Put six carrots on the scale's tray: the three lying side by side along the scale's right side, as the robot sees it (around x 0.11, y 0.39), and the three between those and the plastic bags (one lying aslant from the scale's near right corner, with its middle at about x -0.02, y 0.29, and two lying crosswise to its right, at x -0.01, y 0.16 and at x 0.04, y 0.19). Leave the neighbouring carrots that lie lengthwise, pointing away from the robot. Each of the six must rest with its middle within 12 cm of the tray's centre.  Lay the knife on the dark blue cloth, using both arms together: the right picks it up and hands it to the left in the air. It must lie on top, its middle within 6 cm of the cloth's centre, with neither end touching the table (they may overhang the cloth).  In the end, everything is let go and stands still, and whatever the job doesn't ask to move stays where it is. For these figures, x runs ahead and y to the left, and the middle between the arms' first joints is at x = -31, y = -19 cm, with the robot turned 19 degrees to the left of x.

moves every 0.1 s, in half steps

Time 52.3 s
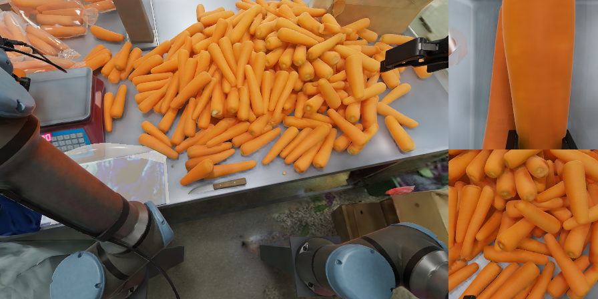C567 R594580332501588548600499500087 L329649361466594494591534523032

L500520500
L500516500
L500508500500500500514
L501506498500500500507
L501502498500500500507
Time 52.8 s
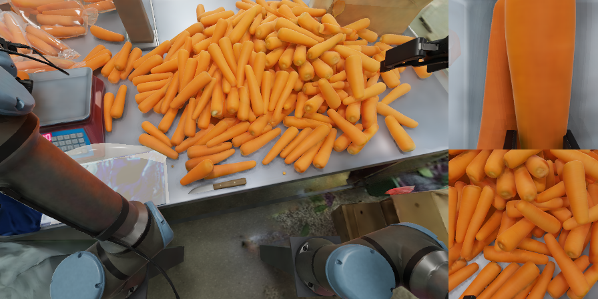C567 R594580332501588548600499500087 L329651361466594494591534523038

hold
L501490498
L503478500
L504466501
L504472501
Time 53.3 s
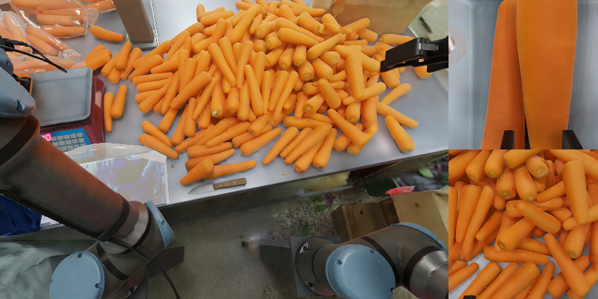C567 R594580332501588548600499500087 L330647361466594494591534523038

L504474501500500500513
L504474501500500500513
L503478502500500500513
L502488501
hold
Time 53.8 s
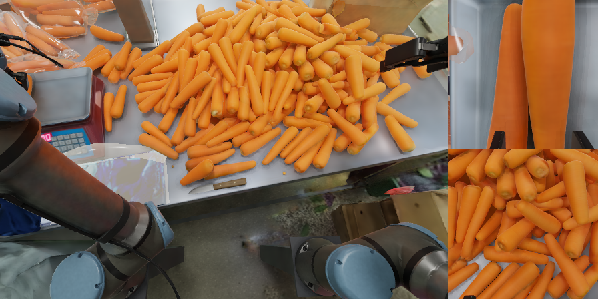C567 R594580332501588548600499500087 L330644361467594494591534523051

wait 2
L528498509499504502500
L604500531499510504500
L698502550497520508500
L767504549496528512500
L781504527498532513500
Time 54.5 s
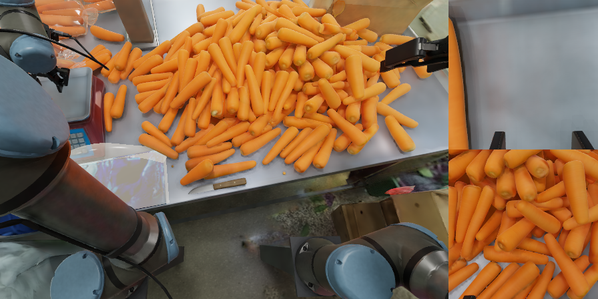C567 R594580332501588548600499500087 L366644369461592497591539510051

L748506504500528513500
L666504493501518508500
L576502492499508504500
L518502496
hold
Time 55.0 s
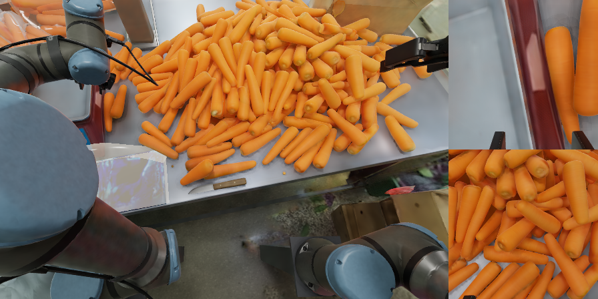C567 R594580332501588548600499500087 L394644369456590501590544500051

hold
hold
L517554518
L553652543
L571694546
L549630525
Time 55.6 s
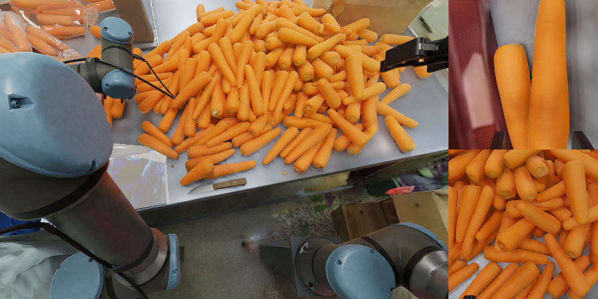C567 R594580332501588548600499500087 L402667375456590501590544500051

L515540506
hold
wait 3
L494510501
L489522502
L486530502500500503500
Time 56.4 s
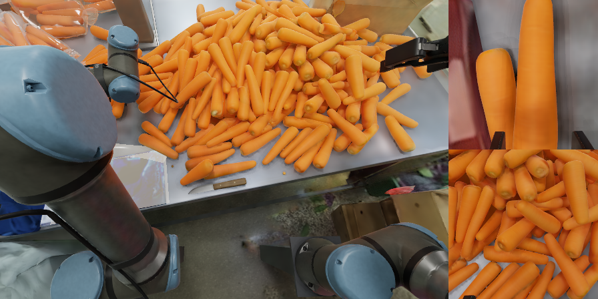C567 R594580332501588548600499500087 L402672376456590501590544500051

L486532499
L487528500
L489522502
L490520500
L490520500
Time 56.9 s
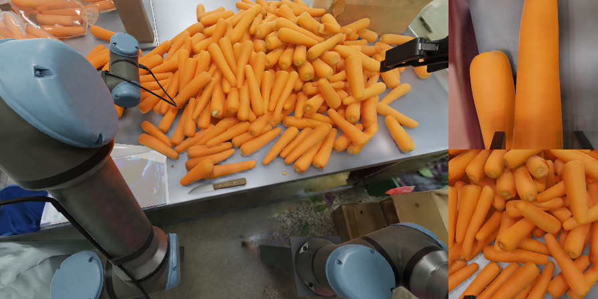C567 R594580332501588548600499500087 L400677376455589502589545500051

L494516498
L496512499
L497508498
L496508499
L497506498
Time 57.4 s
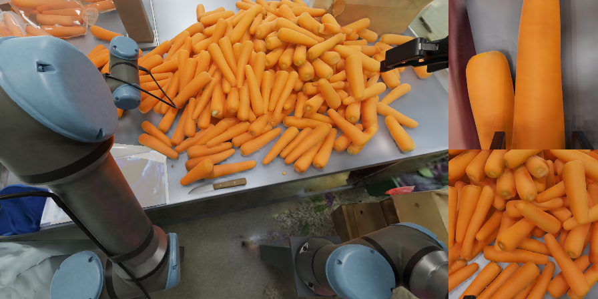C567 R594580332501588548600499500087 L399679376455589501589545500051

L498504499499500502460
L498504499499500502460
L498502499499500502460
L500500500500500500460
L500496500500500500460
